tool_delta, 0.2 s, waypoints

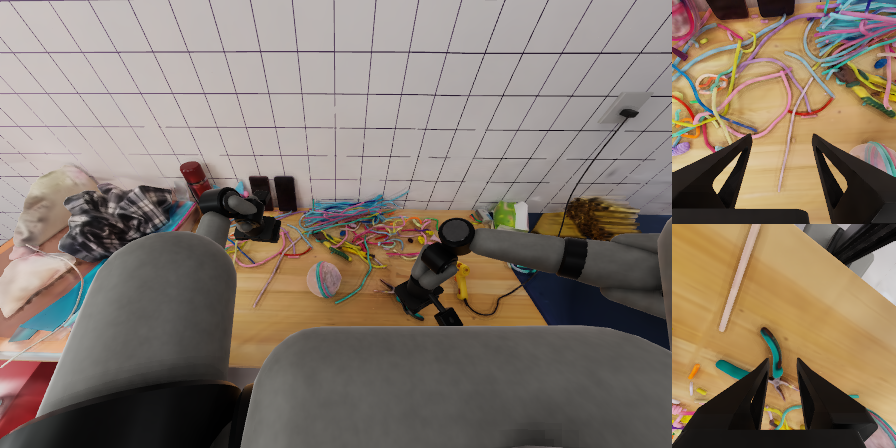R 202 572 245, 4 100 -7, -89 0 -46, 34. L -221 498 438, 3 91 41, 100 1 -9, 74. Base. Camera 630, 0 71 70, 100 1 0

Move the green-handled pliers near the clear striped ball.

R499500500500499501501 L500499500499502500502 B510501501
